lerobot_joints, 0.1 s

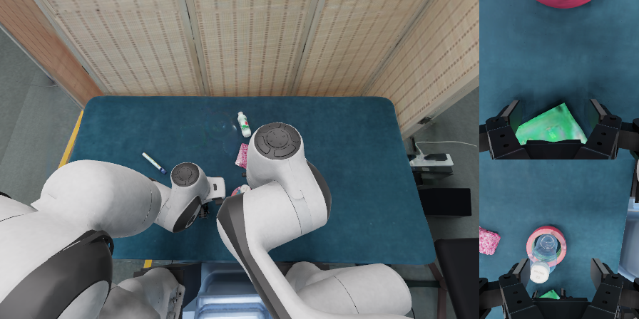R joints 16 -47 14 -163 11 117 65, 258 -103 263, 0 0 -100, -100 1 0, 62. L joints -26 6 -3 -167 1 172 11, 289 91 22, -2 0 -100, -100 -9 1, 66. Camera 104 -49 903, 37 0 -93, -4 -100 -2
{"right_j1.pos": 15.9, "right_j2.pos": -46.9, "right_j3.pos": 13.7, "right_j4.pos": -163.4, "right_j5.pos": 11.4, "right_j6.pos": 117.0, "right_j7.pos": 65.5, "right_grip.pos": 73, "left_j1.pos": -25.9, "left_j2.pos": 6.3, "left_j3.pos": -2.6, "left_j4.pos": -166.7, "left_j5.pos": 0.5, "left_j6.pos": 172.1, "left_j7.pos": 11.1, "left_grip.pos": 78}

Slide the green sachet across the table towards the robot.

{"right_j1.pos": 15.9, "right_j2.pos": -46.9, "right_j3.pos": 13.7, "right_j4.pos": -163.4, "right_j5.pos": 11.4, "right_j6.pos": 117.0, "right_j7.pos": 65.5, "right_grip.pos": 73, "left_j1.pos": -25.8, "left_j2.pos": 8.7, "left_j3.pos": -2.2, "left_j4.pos": -165.4, "left_j5.pos": 1.3, "left_j6.pos": 173.9, "left_j7.pos": 11.8, "left_grip.pos": 78}
